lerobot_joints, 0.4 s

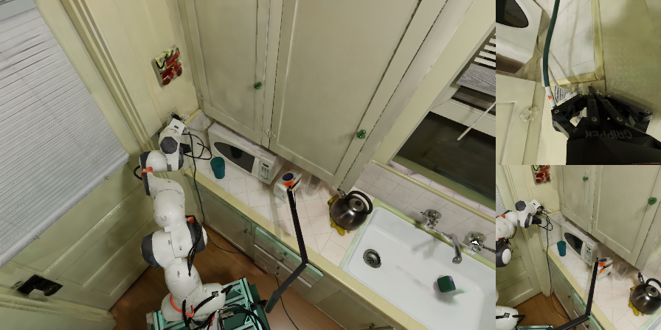R joints -6 12 0 -96 10 164 -13, 806 -80 389, 83 -2 -56, 2 100 -1, 0. Camera -208 -160 1372, 55 -19 -81, -33 -95 0
{"j1.pos": -5.9, "j2.pos": 11.6, "j3.pos": 0.4, "j4.pos": -95.6, "j5.pos": 10.5, "j6.pos": 163.7, "j7.pos": -13.4, "grip.pos": 1}

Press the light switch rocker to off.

{"j1.pos": -7.1, "j2.pos": 6.4, "j3.pos": 1.0, "j4.pos": -101.6, "j5.pos": 12.9, "j6.pos": 165.2, "j7.pos": -15.9, "grip.pos": 46}
